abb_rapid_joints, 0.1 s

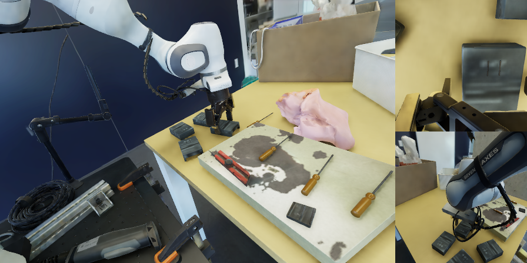R joints 41 55 -33 -94 40 138 60, 660 143 19, 1 0 -100, 94 33 1, 87. Camera 294 -361 377, 39 78 -49, 81 -55 -22
MoveAbsJ [41.3,55.5,-33.0,-93.7,39.8,138.0,60.3], vmax, fine, tool0;
g_MoveTo 86.8;

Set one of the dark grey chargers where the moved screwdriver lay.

MoveAbsJ [41.1,55.9,-32.9,-93.1,39.6,137.7,60.3], vmax, fine, tool0;
g_MoveTo 87.0;
